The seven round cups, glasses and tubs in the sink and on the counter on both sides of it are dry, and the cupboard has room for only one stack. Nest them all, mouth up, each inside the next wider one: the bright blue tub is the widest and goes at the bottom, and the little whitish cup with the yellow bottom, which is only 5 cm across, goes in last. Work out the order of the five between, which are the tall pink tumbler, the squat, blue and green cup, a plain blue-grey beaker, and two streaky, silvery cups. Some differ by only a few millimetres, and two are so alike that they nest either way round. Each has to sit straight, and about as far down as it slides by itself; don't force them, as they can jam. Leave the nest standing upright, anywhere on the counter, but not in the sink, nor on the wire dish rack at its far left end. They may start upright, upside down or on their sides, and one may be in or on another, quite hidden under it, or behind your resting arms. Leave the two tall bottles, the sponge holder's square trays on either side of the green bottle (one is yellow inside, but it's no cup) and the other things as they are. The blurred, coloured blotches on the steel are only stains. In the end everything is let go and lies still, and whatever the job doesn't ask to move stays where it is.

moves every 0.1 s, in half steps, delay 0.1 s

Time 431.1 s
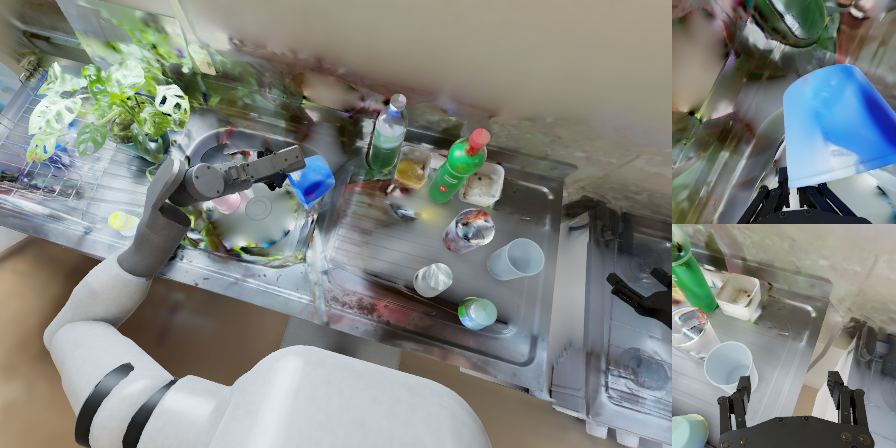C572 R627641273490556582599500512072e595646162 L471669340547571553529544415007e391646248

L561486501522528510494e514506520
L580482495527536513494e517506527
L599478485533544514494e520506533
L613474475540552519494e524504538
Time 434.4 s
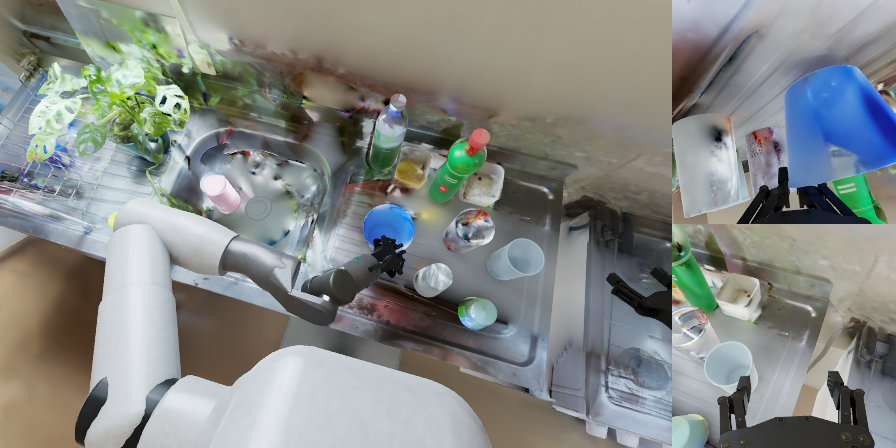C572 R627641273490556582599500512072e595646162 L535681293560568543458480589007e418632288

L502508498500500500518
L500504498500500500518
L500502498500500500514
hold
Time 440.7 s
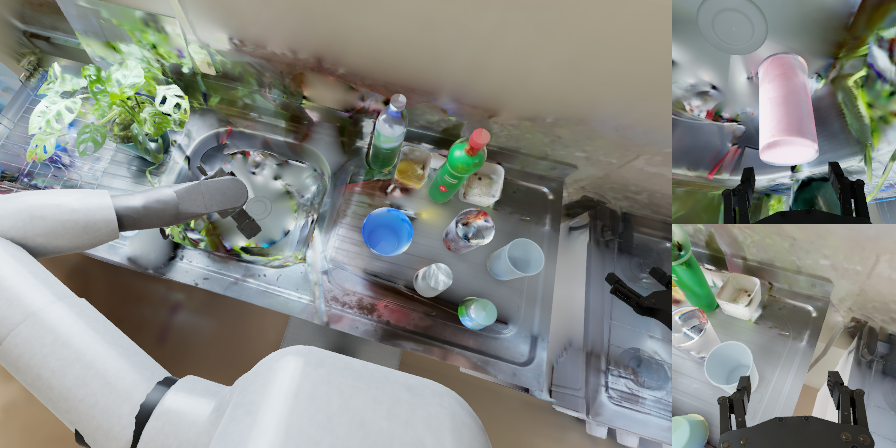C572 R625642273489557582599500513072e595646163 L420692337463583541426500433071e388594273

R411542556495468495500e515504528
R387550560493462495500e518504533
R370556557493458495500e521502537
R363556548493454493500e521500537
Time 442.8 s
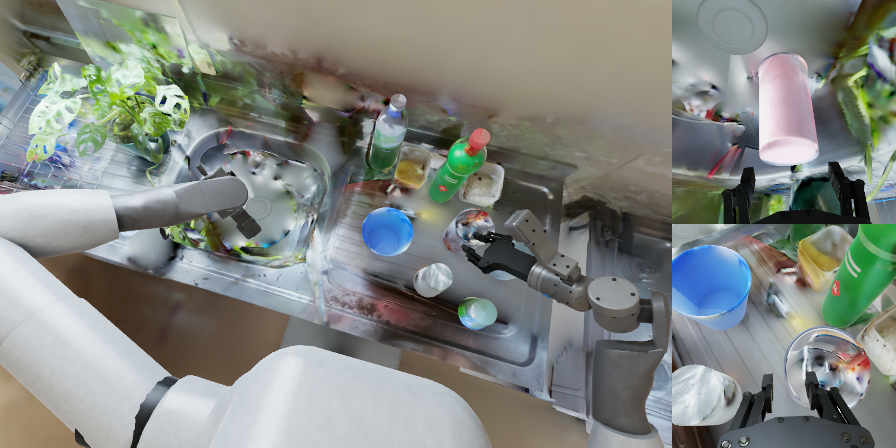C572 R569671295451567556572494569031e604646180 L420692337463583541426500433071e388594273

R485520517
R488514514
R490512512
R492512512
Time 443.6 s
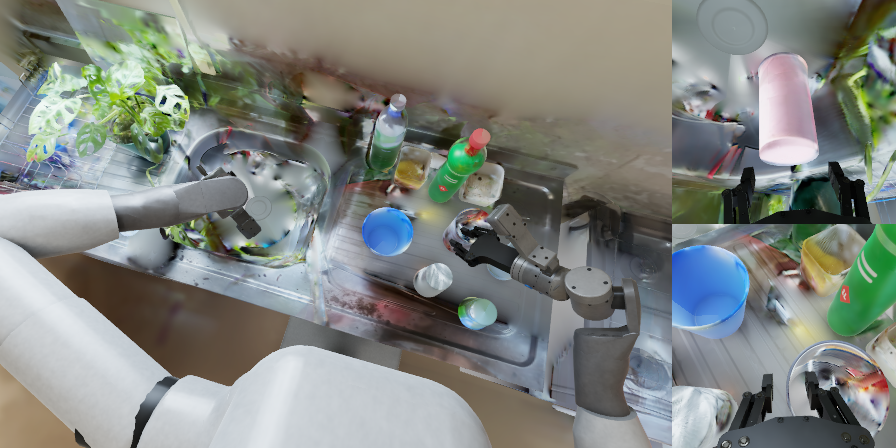C572 R566676299451567556572494569019e603648184 L420692337463583541426500433071e388594273

R500502500500500500482
hold
hold
hold
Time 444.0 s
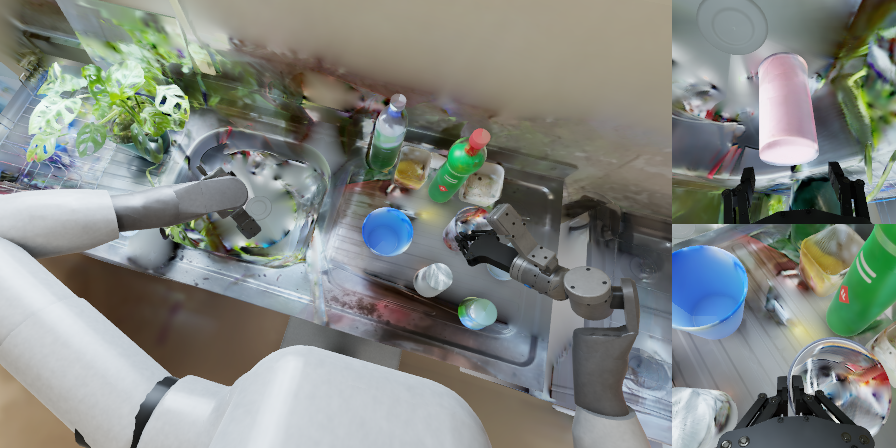C572 R566676299451567556572494569005e603648184 L420692337463583541426500433071e388594273

R500488500
R500476500
R500466502
R500476502
R500476502
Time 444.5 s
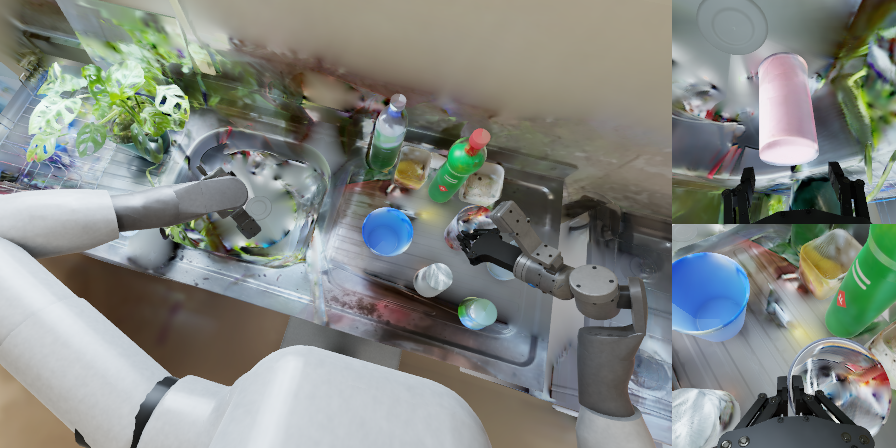C572 R566673299451567556572495569005e604648185 L420692337463583541426500433071e388594273

R500472500
R500464502
R500464502
R500466502e517480505
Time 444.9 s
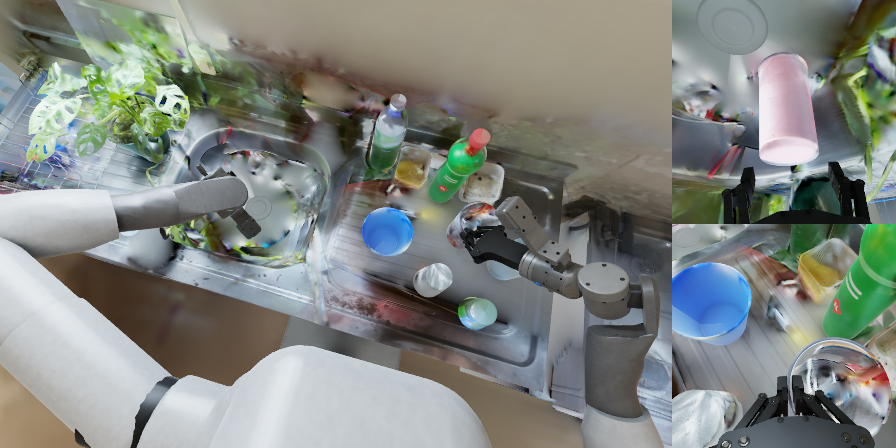C572 R566668299451567556572495569005e605646186 L420692337463583541426500433071e388594273

R500466502e519478505
R502478500
R500478500
R500472500
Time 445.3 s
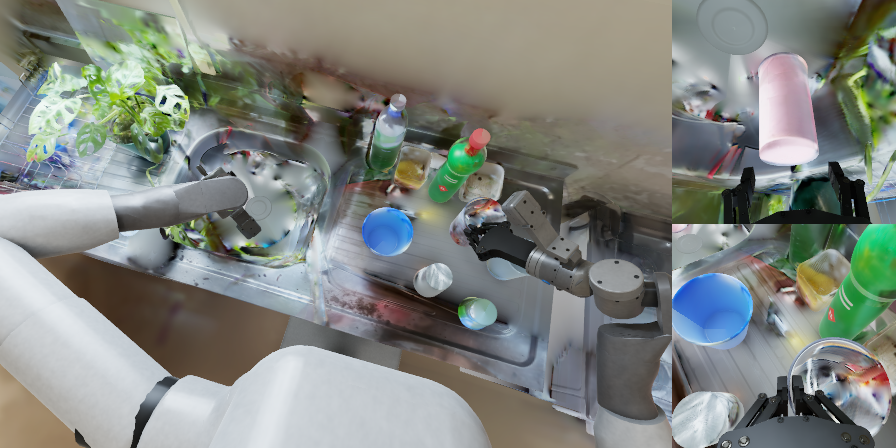C572 R566663299451567556572495569005e608643187 L420692337463583541426500433071e388594273

R500466502
R500466502
R500466502e517478505
R500464500e519474505
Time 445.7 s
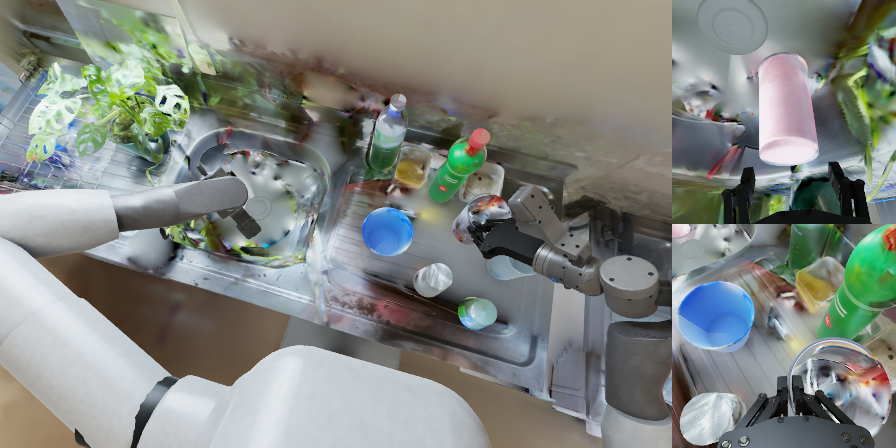C572 R565657299451567556572495569005e609642189 L420692337463583541426500433071e388594273

R502474500
R500486502
R500494500
hold
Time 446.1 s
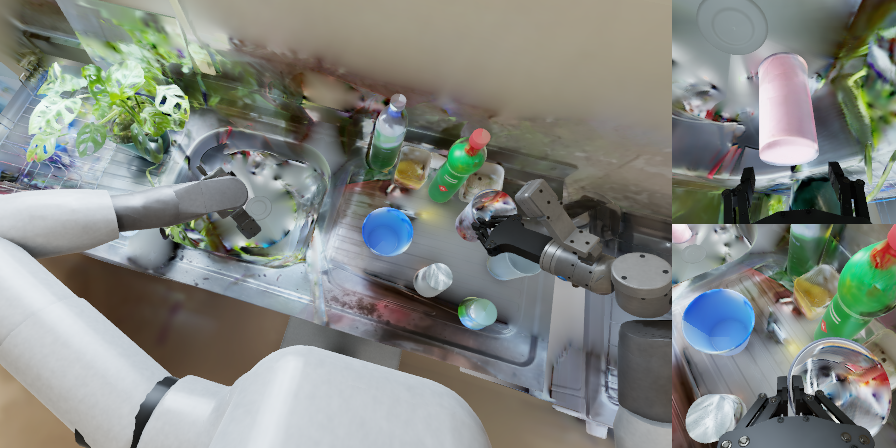C572 R566653299452567556572494569005e611639190 L420692337463583541426500433071e388594273

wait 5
R488500502500498502496e499502506
R460496504501490504496e498506521
R423492504501480504496e498508541
R393488504503472504496e497506560
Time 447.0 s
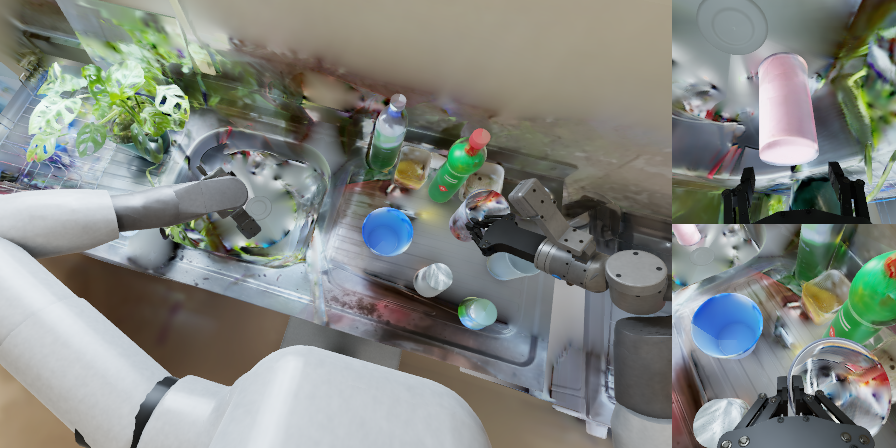C572 R560653299448566553569496573005e611639192 L420692337463583541426500433071e388594273

R373486497503466504496e497502570
R368484488502462502496e496496578
R374486481504462497496e496490578
R392490476503466493496e495486572
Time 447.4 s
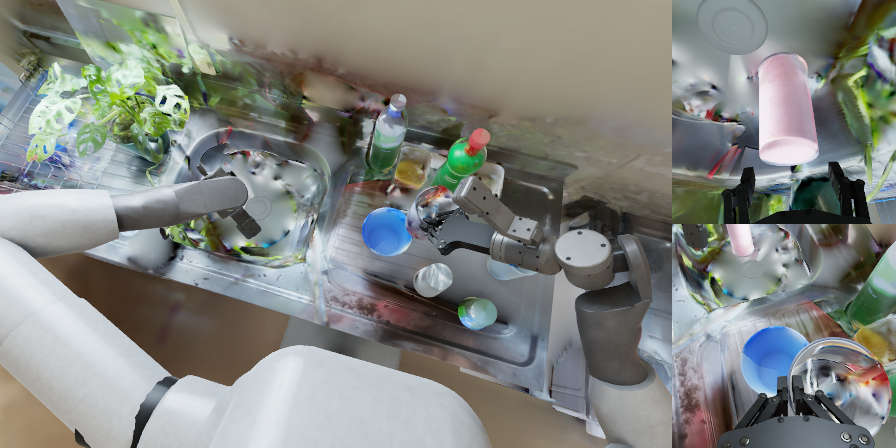C572 R533651297435565538547496588005e611639206 L420692337463583541426500433071e388594273

R418494477501472494496e497484558
R450496485501482496496e497488537
R481496495502494498496e499494516
R494498501
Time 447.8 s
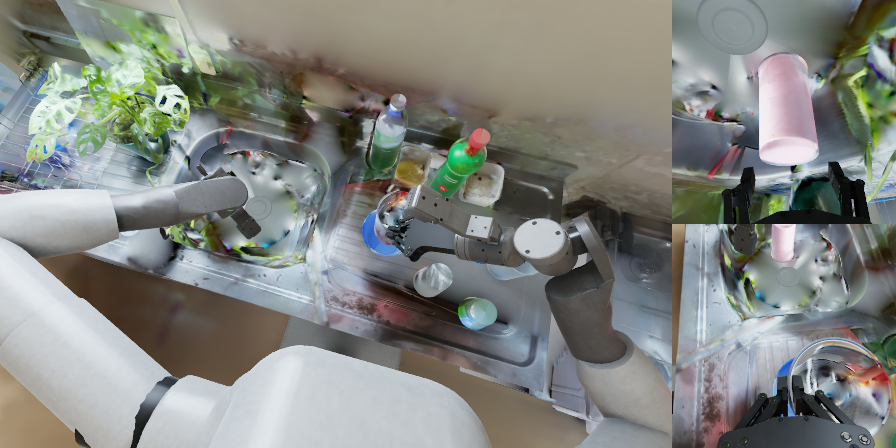C572 R522650293432567529535495593005e610637215 L420692337463583541426500433071e388594273

hold
hold
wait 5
R500510500
R500522498498500502496
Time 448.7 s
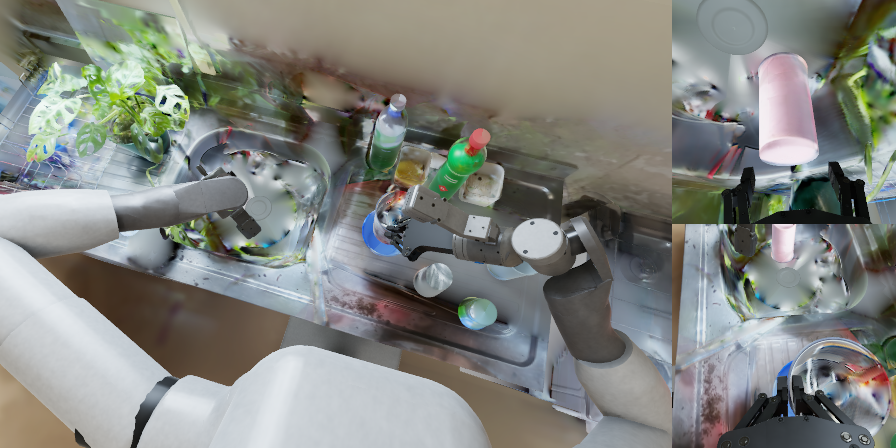C572 R522650293432567530535494593005e610637215 L420692337463583541426500433071e388594273

R500522498
R502520500
R502520502
R504526499e506494489
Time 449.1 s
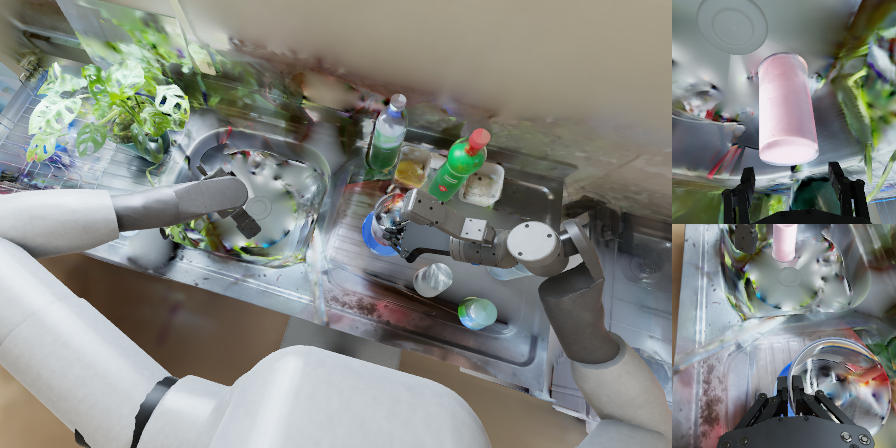C572 R521654293431567529535495594005e610638213 L420692337463583541426500433071e388594273

R504528499e508494488
R504530499
R502532500
R502528500
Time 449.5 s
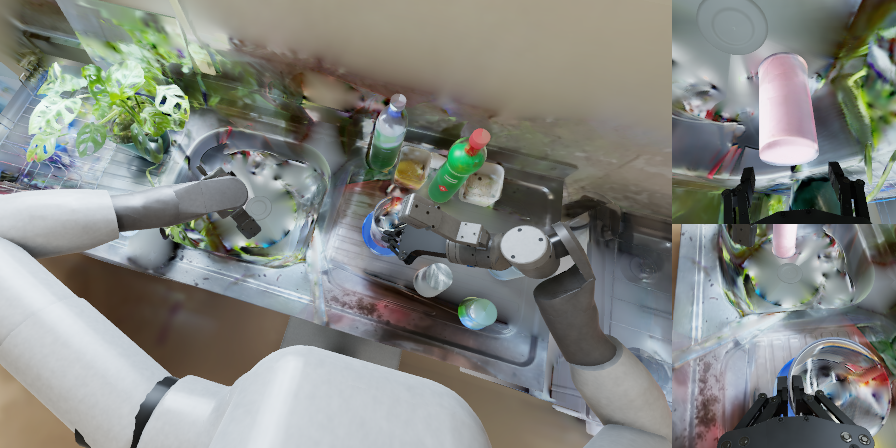C572 R521658293431567529535494594005e610638212 L420692337463583541426500433071e388594273

R502528498
R502530500
R504536499
R504524499
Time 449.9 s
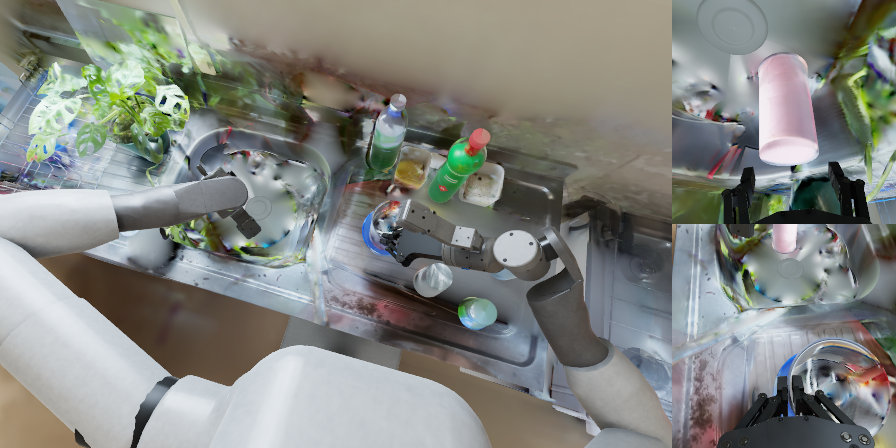C572 R521664293431567529535494594005e610639210 L420692337463583541426500433071e388594273

R504524497
R502528500
R504524499
R502518500
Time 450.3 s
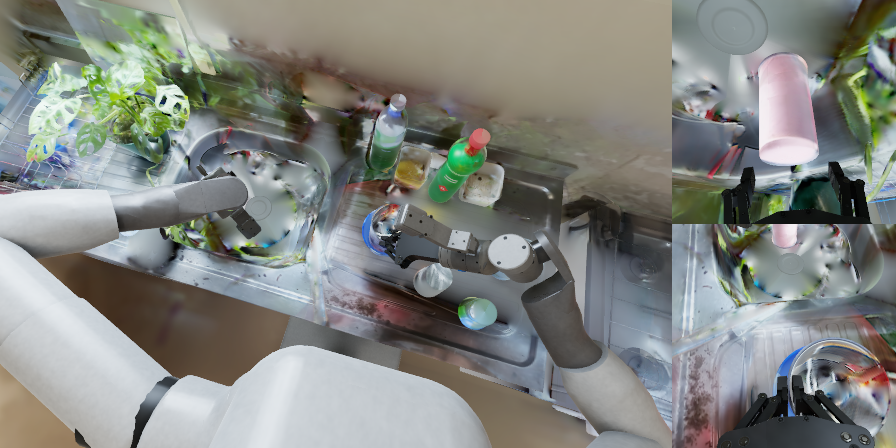C572 R521668293432567529535495594005e610640208 L420692337463583541426500433071e388594273

R502518500
R502514498498500500520
R502506500498500500520
R500502500500500500516
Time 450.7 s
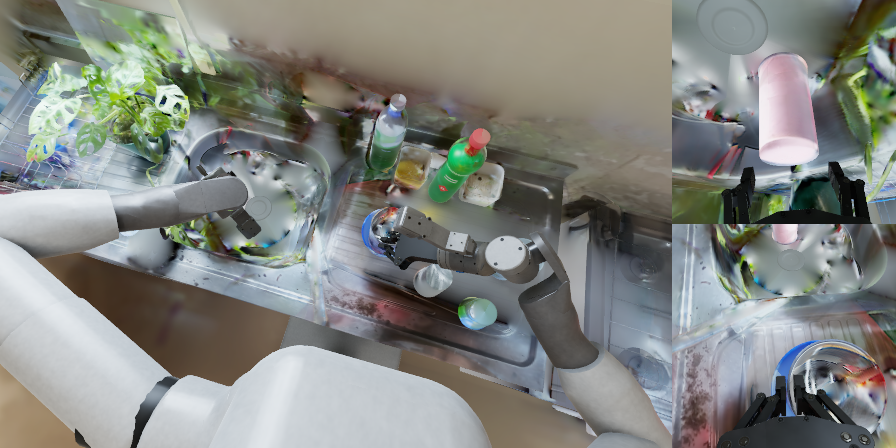C572 R522671293432567529535495594021e609641208 L420692337463583541426500433071e388594273

hold
hold
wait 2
R506492497
R509480496
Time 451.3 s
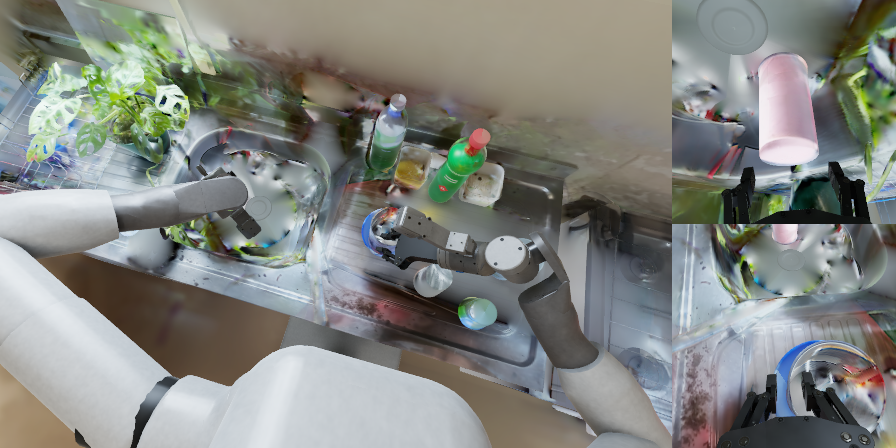C572 R522670293432567529535495594024e610641208 L420692337463583541426500433071e388594273

R513472495
R510480498
R508478499500500500507
R506474497500500500507
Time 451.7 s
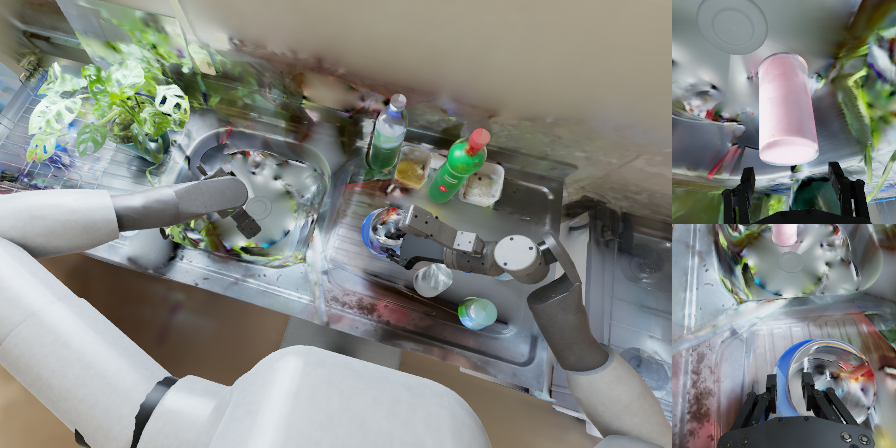C572 R523667292431567529535495594025e611639207 L420692337463583541426500433071e388594273

R508468499
R506468497
R506468499
R506468499
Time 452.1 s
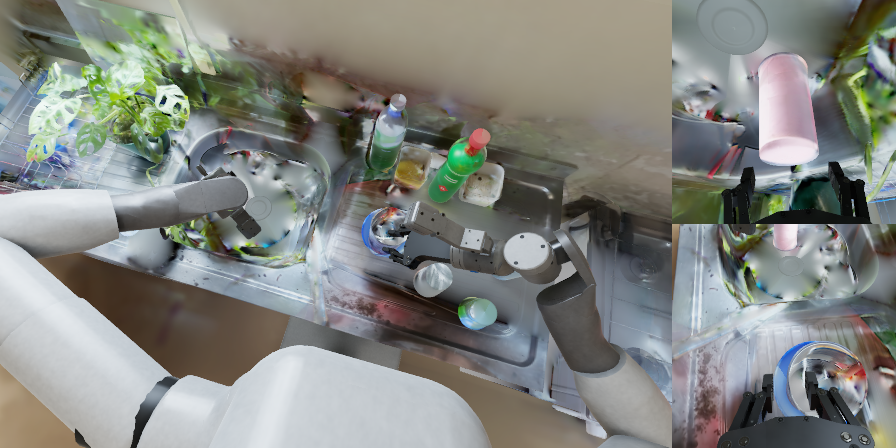C572 R524661292431567529535495594030e612637208 L420692337463583541426500433071e388594273

R506480501
R504492501
hold
hold
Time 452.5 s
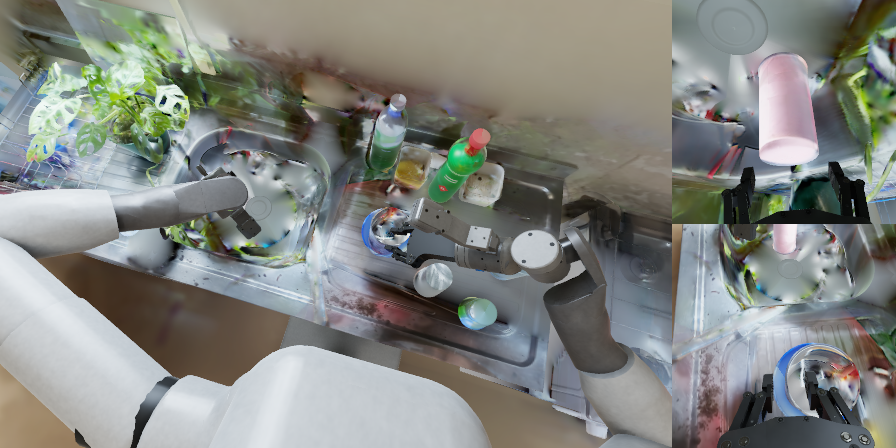C572 R525658292431567529535495594030e613635207 L420692337463583541426500433071e388594273

hold
R523506506498504498500e505494493
R583526521491514496500e516480475
R663548532482526491500e529460450
R733554529479538488500e536440434
R779542512479544486500e536426424
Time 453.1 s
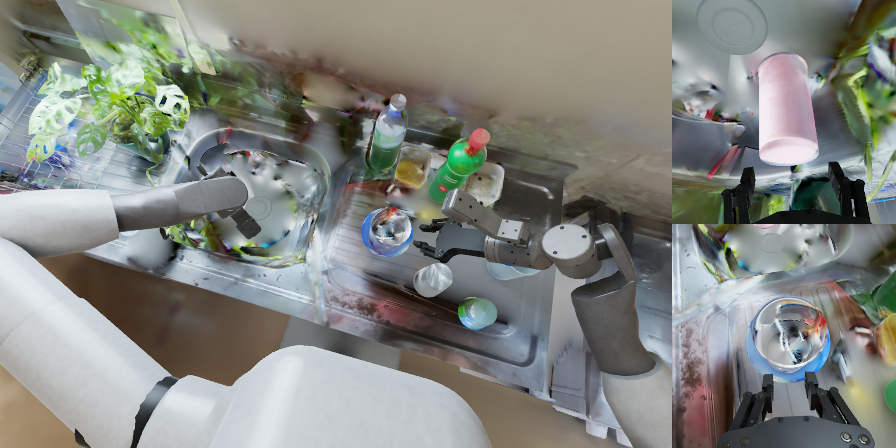C572 R547663296438572531545500589030e616630202 L420692337463583541426500433071e388594273

R790522486481544483500e529418427
R766496466485538485500e521418437
R712480458491530485500e513430451
R634480467496520491500e506456468
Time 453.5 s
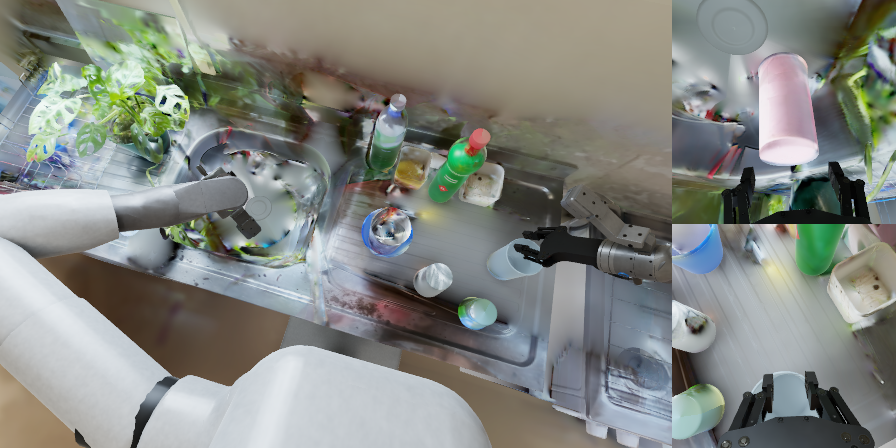C572 R600666292455581537568504573030e622616189 L420692337463583541426500433071e388594273

R554492484497508496500e502482487
R511502494
hold
hold
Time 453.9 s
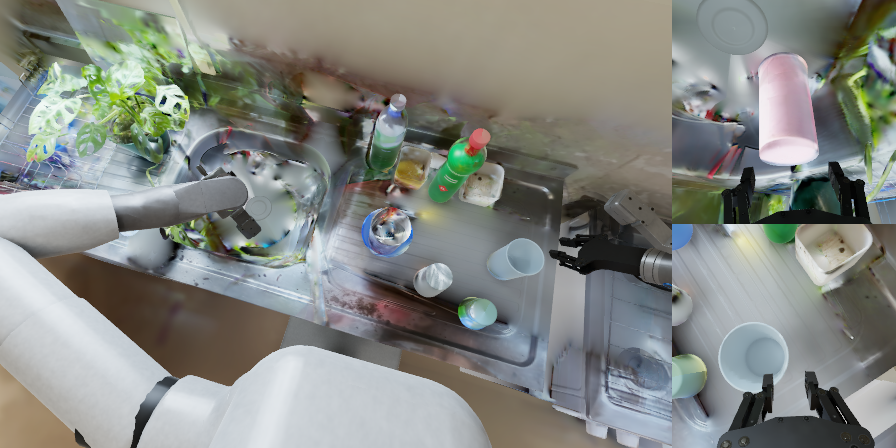C572 R611664289459583538572503569030e622611186 L420692337463583541426500433071e388594273

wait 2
R496512503
R491522506
R487526507
R487528507
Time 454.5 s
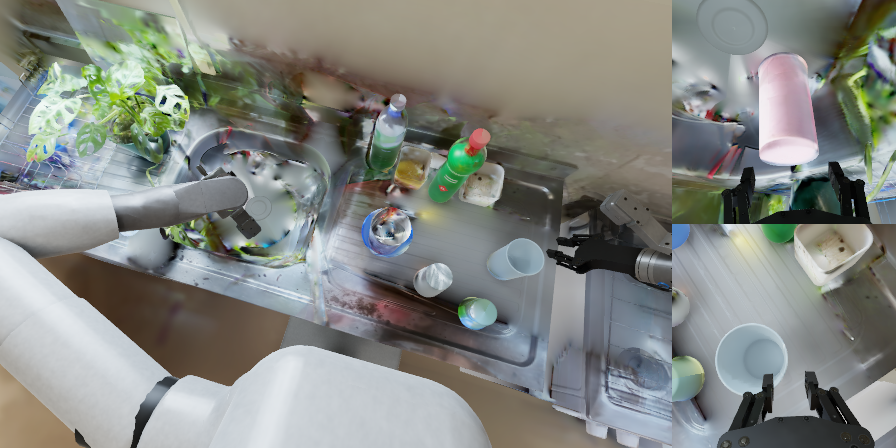C572 R611666290460583539572503569030e622612186 L420692337463583541426500433071e388594273

R487528508e501502508
R485528509e501500508
R489522508
R490520510
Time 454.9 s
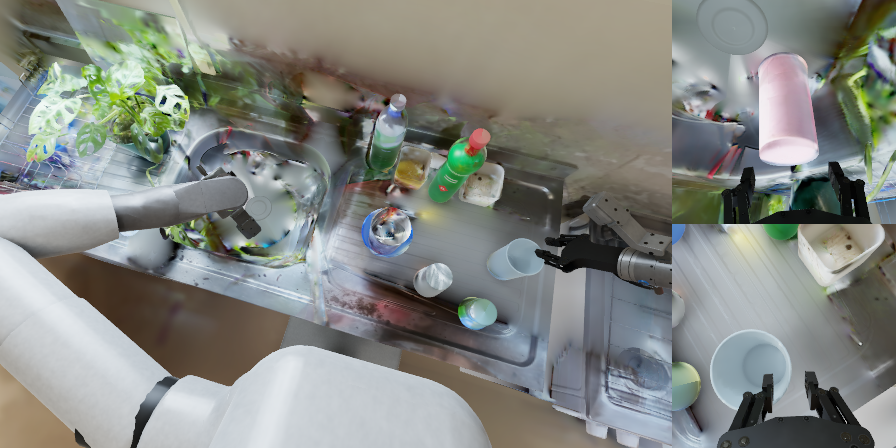C572 R608672292460583538572503569030e622613188 L420692337463583541426500433071e388594273

R490518510
R491516508
R491516508
R493514505
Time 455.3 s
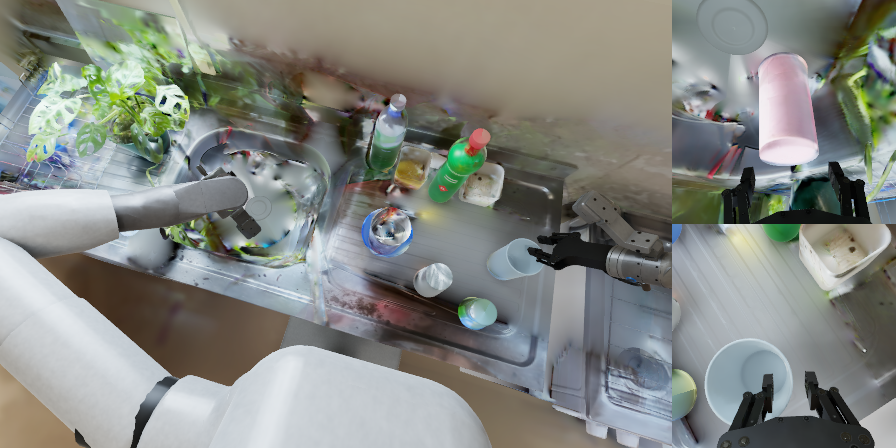C572 R607675294459583539572503569030e622615189 L420692337463583541426500433071e388594273

R495512505e501496506
R498508502500500500470e503492504
R502502500500500500470
R502500500500500500482
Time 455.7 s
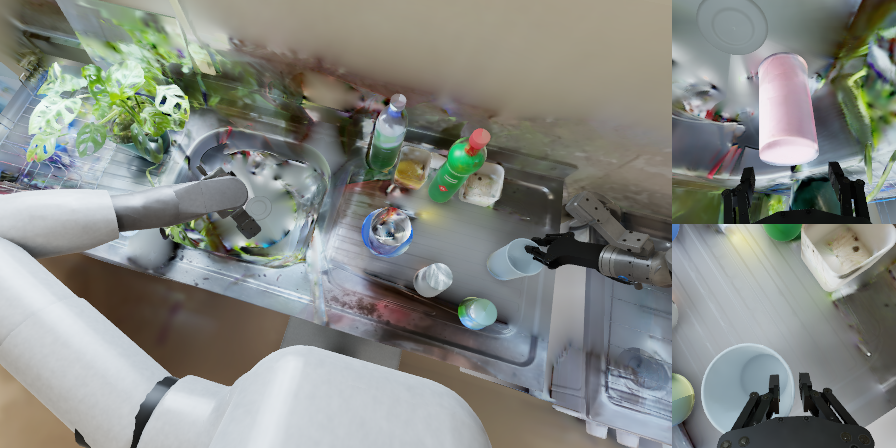C572 R606676294459583538572503569011e622615190 L420692337463583541426500433071e388594273

hold
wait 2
R500490500
R500478500
R500468502
